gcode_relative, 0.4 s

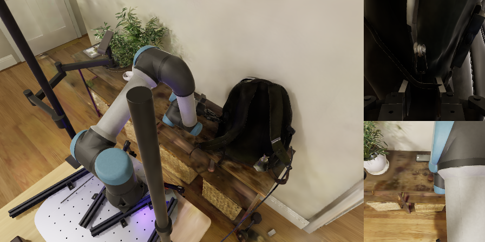R 623 -61 424, 34 -85 -41, -71 -52 47, 23. Camera -146 -414 1378, 50 41 -76, 63 -78 0

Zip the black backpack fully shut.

G91 G1 X0.6 Y-2.5 Z-0.6 A-0.2 B0.0 C0.0 S0.0
